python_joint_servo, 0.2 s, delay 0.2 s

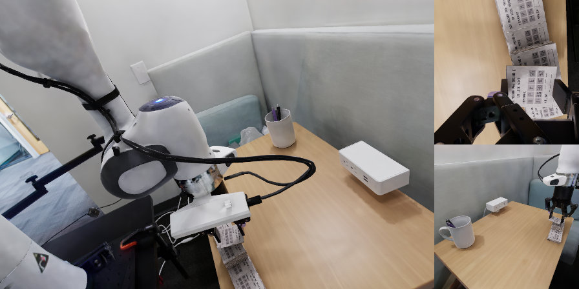R joints -2 23 -1 -156 -5 181 -73, 363 -9 74, -2 1 -100, -96 28 2, 54. Camera 379 -370 503, 11 87 -49, 87 -32 -37
arm.servo_j([-0.037, 0.399, -0.016, -2.730, -0.091, 3.155, -1.273])
arm.gripper.move(0.054)

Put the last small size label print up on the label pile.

arm.servo_j([-0.071, 0.443, -0.049, -2.761, -0.229, 3.249, -1.488])
arm.gripper.move(0.038)
